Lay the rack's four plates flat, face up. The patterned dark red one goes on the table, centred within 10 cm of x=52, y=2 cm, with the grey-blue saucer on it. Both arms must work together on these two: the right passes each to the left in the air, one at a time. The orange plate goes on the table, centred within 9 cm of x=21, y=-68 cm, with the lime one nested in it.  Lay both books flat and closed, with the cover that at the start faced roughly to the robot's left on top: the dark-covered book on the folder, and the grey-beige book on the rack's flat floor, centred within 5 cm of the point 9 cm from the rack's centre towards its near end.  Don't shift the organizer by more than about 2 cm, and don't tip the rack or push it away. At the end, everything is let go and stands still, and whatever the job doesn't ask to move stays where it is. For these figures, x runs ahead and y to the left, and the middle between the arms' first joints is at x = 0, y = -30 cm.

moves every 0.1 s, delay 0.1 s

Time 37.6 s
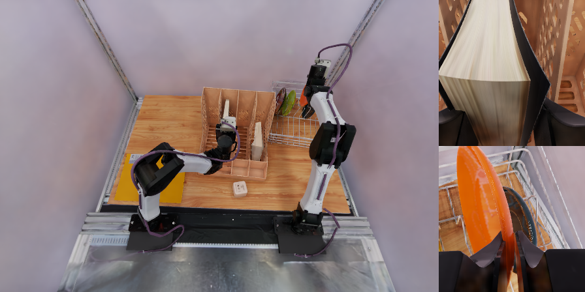C559 R621661425552544574585481452007 L508671379510509599599509489036

R502472489 L497417460506498494490
R502473490 L495419464507497492490
R502472491 L493431473507496492490
R502471492 L494440478506496492490
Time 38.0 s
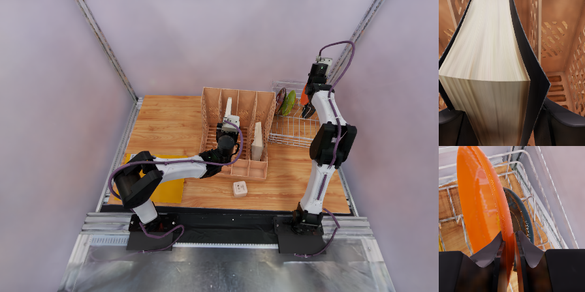C559 R620661425551545573586480453007 L509657369512509599599511487036

R502472493502499497494 L496449484506497492490
R502475496502500498494 L496453487507497491490
R502484499 L497454489507498490490
R501495500 L498453490508498489490
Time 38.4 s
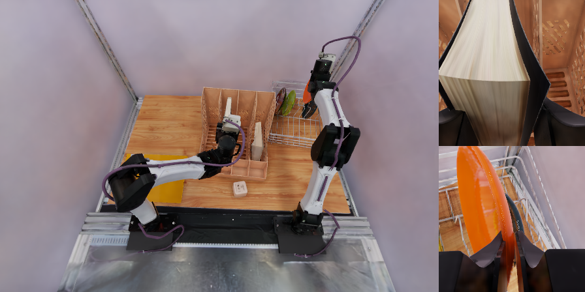C559 R621652423551542575586480453007 L508656368510510599598514488036

R501507500 L499452490508498488490
R500511499 L499451490509498487490
R501510500 L499453492508498487490
R501509501 L498462495507498489490
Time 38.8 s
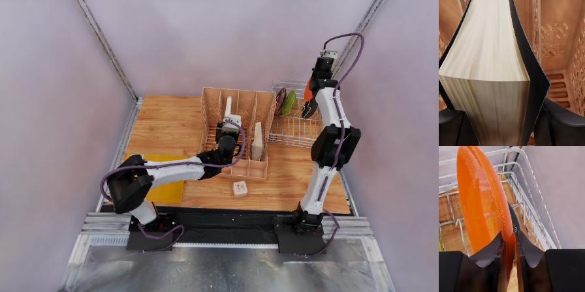C559 R621651423551542575586480453007 L508650366510507599599511489036

R501509501 L497476499505498492490
R501508501 L499492501502499496490
R501508501 L502505501
R500508501 L503509500499502502490
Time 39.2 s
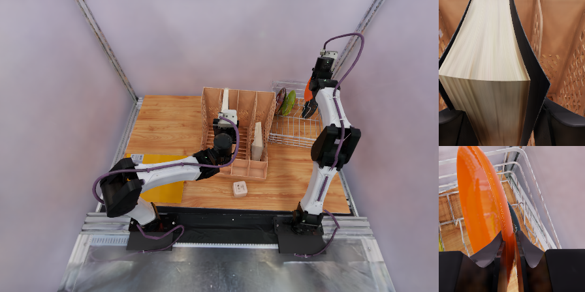C559 R621651423551542575586480453007 L507642365507501600600503492036

R500508501 L504509500499502502490
R501508501 L503509500499502502490
R500508501 L503509500499502502490
R500507501 L503509500499501502490
R501507501 L502509500499501502490
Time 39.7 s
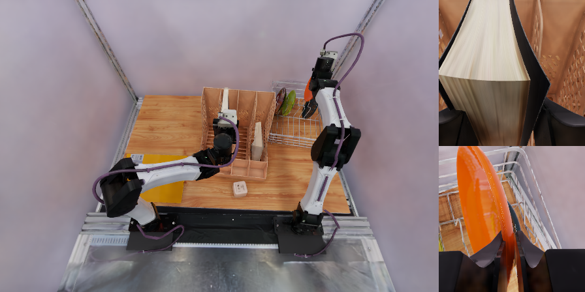C559 R621652423551543575586479453007 L507642365507501600600502492036

R501506501 L502509500499501502490
R501504500 L502509500498501503490
L502508500498501502490
L502505500
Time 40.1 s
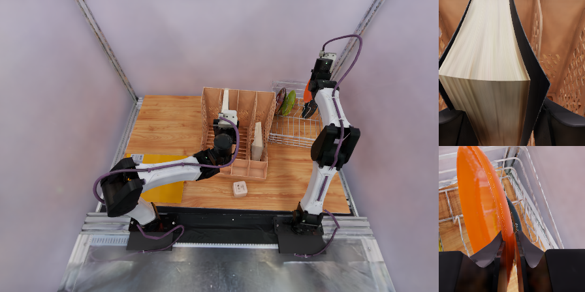C559 R621654423551544574586479453007 L507643365508501600600503492036

R500497501 L500504500
R500497501 L500503500
R500497501 L499503500
R500497501 L499502500
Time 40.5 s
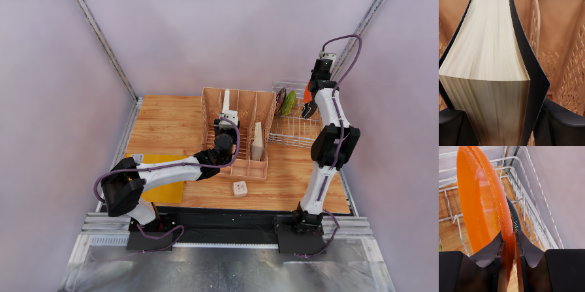C559 R621654423551544574586479453007 L507643365509502600600504491036

R500497501
R500497501
R500497501
R500497501
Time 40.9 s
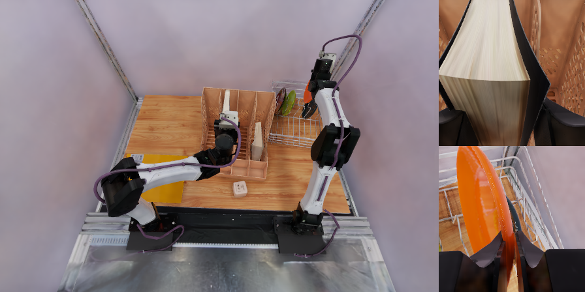C559 R621654423551544574586479453007 L507644365509503600599505491036

R500498501 L500498500
R500498501 L500498500
R504493489503500504494 L498493490
R508488478505500507494 L497488480
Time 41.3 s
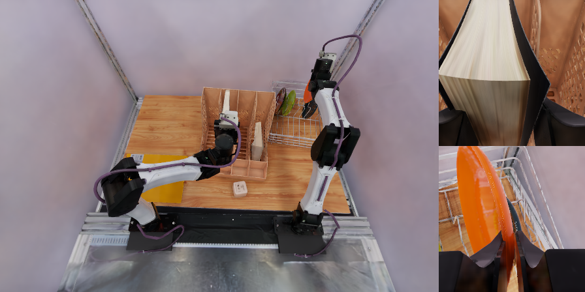C559 R621654423552543574586479453007 L507644365509503600599505491036

R513485455507499515494 L491478461500499501490
R514472436510498520494 L483467445500498502490
R509460426514497524494 L455461452497491509490
R501455425517495525494 L430462467494485517490
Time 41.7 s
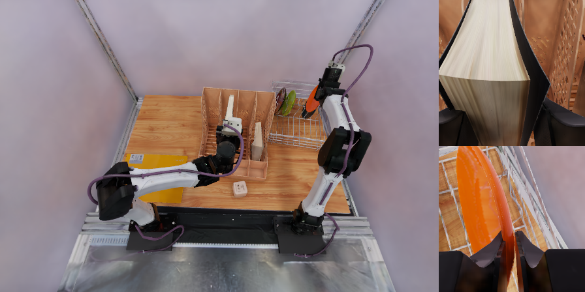C559 R629657405548552571586491449007 L509639351514504599599506485036

R489468427515493525494 L411481484488478525490
R481486428510491526494 L403496492483474531490
R472500429506489526494 L408517495478473532490
R469506429503489527494 L411533495475473532490
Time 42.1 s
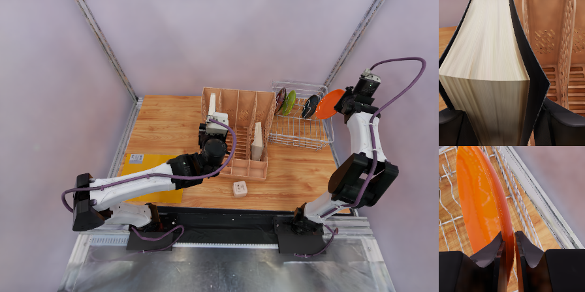C559 R632649382538550577585515449007 L488632349497516599598522500036

R463512427501488527494 L414545496472471531490
R459514425500488528494 L415551497471469530490
R453520426499488529494 L419552496471468529490
R449525427498488531494 L421548493471468527490
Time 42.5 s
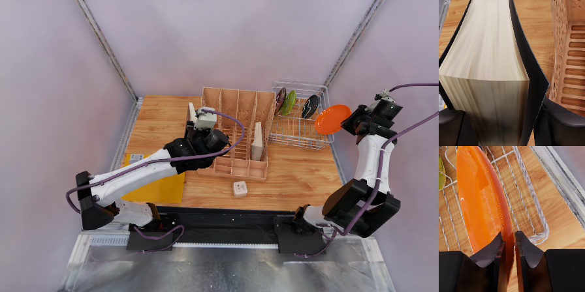C559 R627652359525555579581533451007 L469646352467538587589543515036

R446534431498489534494 L423539489473470525490
R444541434499490536494 L425531488474471524490
R445551441500492538494 L424526486473473524490
R446556448502493538494 L424523486471475524490
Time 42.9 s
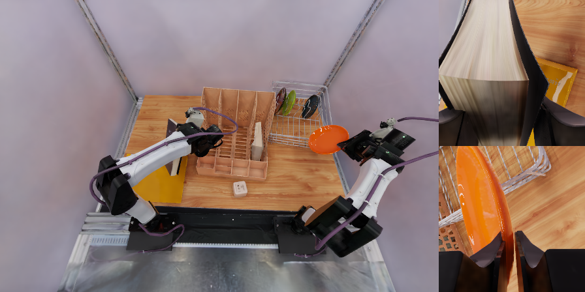C559 R619663338510561578568553450007 L451662352439551561576559527036

R449560458504496536494 L423523483467479524490
R452562466506498534494 L421522479464482523490
R453562473508500530494 L421525474460487521490
R456558479509501525494 L419529469454492519490
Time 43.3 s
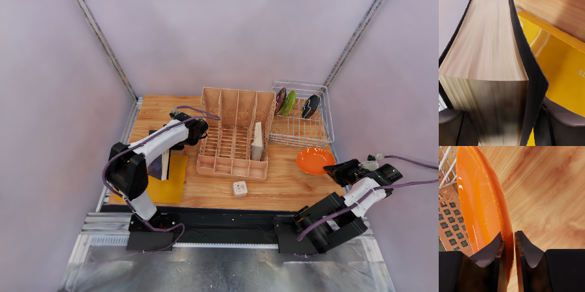C559 R610686324496564577544570444007 L431674352423556530564571531036

R462551487510500519494 L435533471459498516490
R469545493510499514494 L452534477465503513490
R478534500510498509494 L473529483474506511490
R484524504510497505494 L484524487480507510490
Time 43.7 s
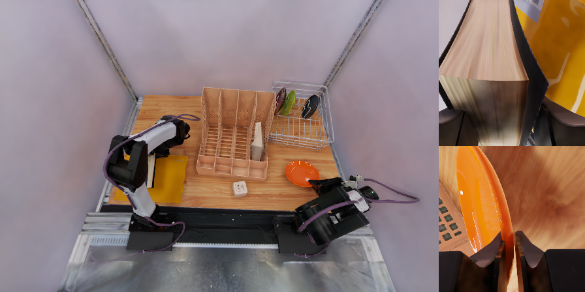C559 R602705318490563577530576442007 L416687346418557510558581513036

R489513506510496502494 L489518490487505508490
R490507506510496503494 L489515490490503508490
R489509503506497504494 L491514491493502506490
R487511500504497504494 L492514492495501506490
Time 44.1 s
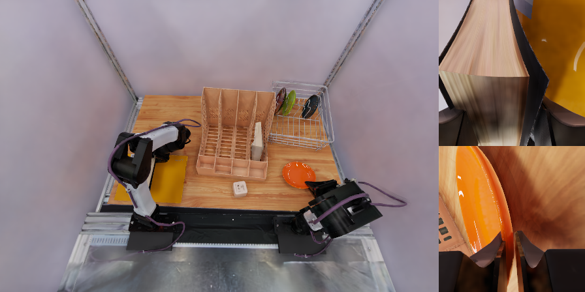C559 R602708320490557582532580449007 L415691345417555509556583503036

R486510498502498504494 L492512492496500505490
R486508496500499504494 L493509493497499505490
R486507495499499504494 L494507494498499504490
R486506494498499505494 L495506494498498504490
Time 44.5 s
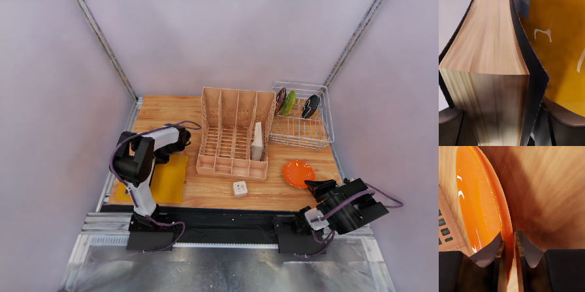C559 R602709321489553584532582452007 L414693345416554509554584500036

R486506494498499505494 L495505494499498504490
R486506494498499505494 L495505494499498504490
R486506494498499505494 L495504494499498503490
R487506494497499505494 L496502495
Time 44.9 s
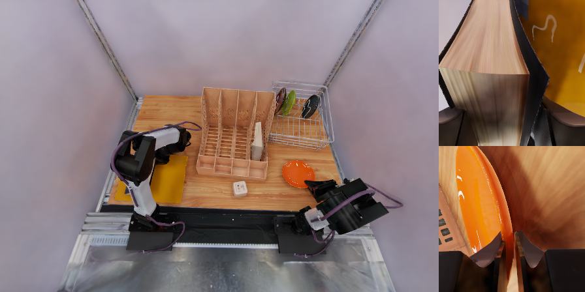C559 R602709321489553584532582453007 L413694344415552508552585499036

R489505495497499504494 L497501497
R492504496497499503494 L498500498
R493504496497499502494 L499500498
R495504497 L499500498
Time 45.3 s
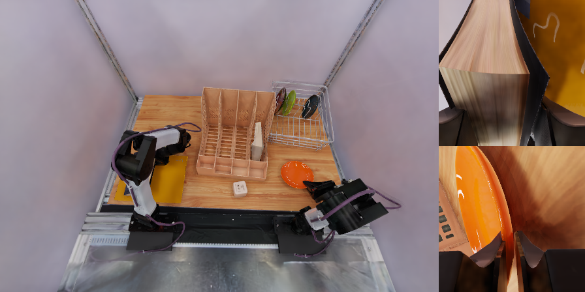C559 R600710321488553584530583453007 L413694344415551508552586500036

R496504498
R497503498
R497503498
R497503498
R497503498
R498503498
R498503498
R497501500498499500522 L504504499499501495525
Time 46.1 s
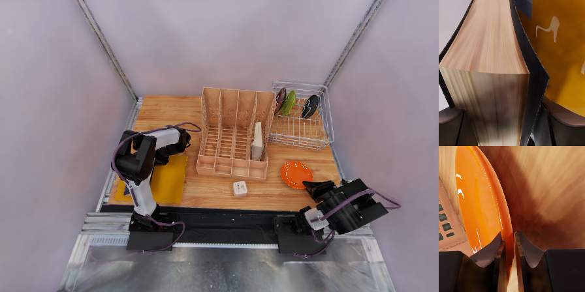C559 R600710321487553584530583452007 L413694344414551507551586501036

R496499501498499500522 L507507499499501490525
R501493497499499500519 L511512500499501487534
R508488492 L512508501497504489513
R514483485 L513505501496506492511
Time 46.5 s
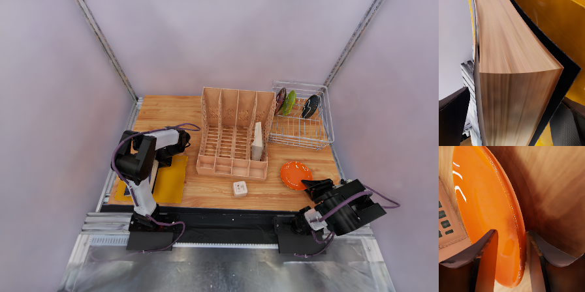C559 R598710319485555582530582451027 L416701344421561506561579507069

R520476482 L514503500495507494500
R519454487503498497500 L518498499494508497500
R514435494505496497500 L525498499494507497500
R503439515508487489505 L529478498494507498500
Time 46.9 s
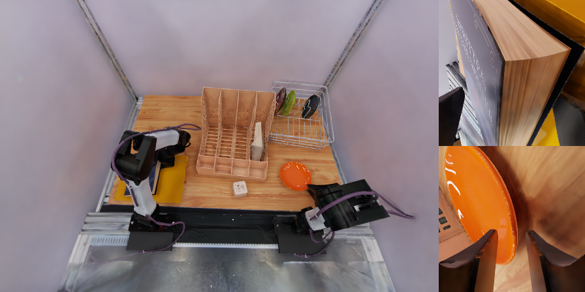C559 R605703313488559580530579446027 L418702344423564507564576506072

R495451533509480483505 L528458499495506498500
R492460553510476481507 L523437501497503496500
R502458566511477481500 L517420498497503495500
R519448577513483481500 L519419499501501487492
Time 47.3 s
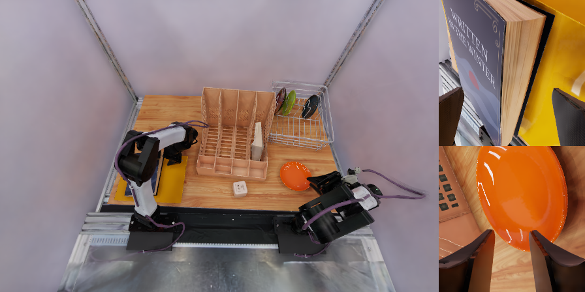C559 R599694322475561576555573459035 L428693348428569509570571510073

R528440584514488481500 L522425500504500480492
R528440586513492484500 L526436499506500474490
R524440586511494487500 L528444499506501471495
R521443586510495488505 L529447499507502469493
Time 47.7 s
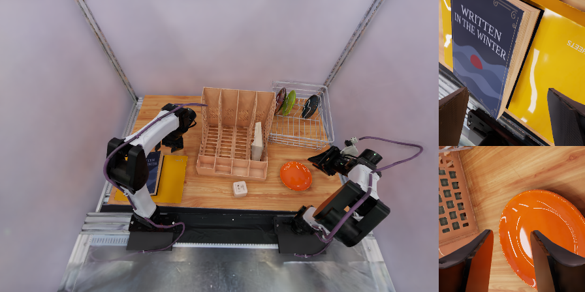C559 R605683344473561574572564473035 L437675353447583517584549522062

R519445587509496488505 L530446500509502468495
R515450588508497487505 L531444501511503467493
R512454588507498487500 L533443501512504467495
R507459589506498485500 L534442502513504466492
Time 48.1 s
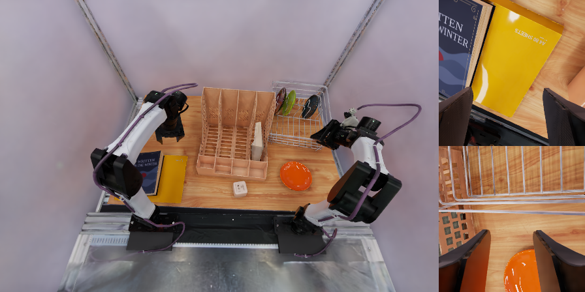C559 R609673368477564573583553480040 L446662357476593527594515532054

R503464588506498485500 L536442503514504466494
R497470587506499482500 L537442506515504466494
R493474586507499480500 L539441510517503466500
R486477584508498477500 L541439516519502465500
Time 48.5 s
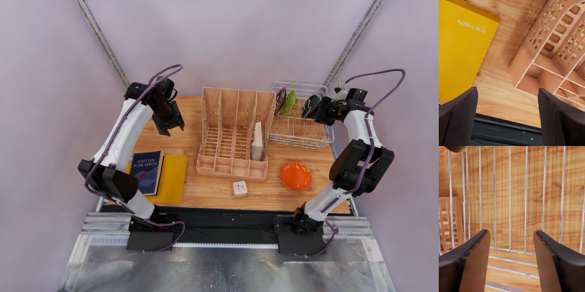C559 R609670393485569571592536484040 L456649360505593537591480536047

R481477584510497474500 L542437520521501465500
R472476580513497471500 L542433522522500464500
R465474577516497470500 L542428523523500464500
R460470568519497471500 L539425521524501465500
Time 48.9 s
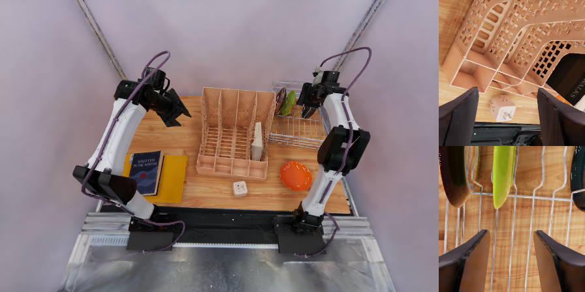C559 R599671415499570572599510492040 L467637367531581549576447539047

R458464564522497473500 L536423518524502467500
R467462554523498479500 L530429511522503473500
R474460548524499484500 L524438505520504478500
R488460537521501491500 L515455500516505487500
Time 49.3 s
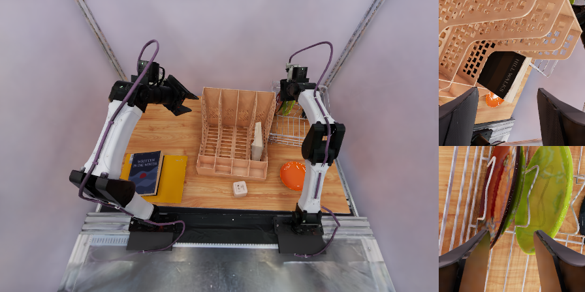C559 R586673427510564576599485500040 L475622373550562561554423534047

R497459529519502496500 L510468497513505493500
R500459524517501500500 L505476494511505498500
R498459521517501503500 L503481493510505501500
R496461520516500504500 L502483492510505502500
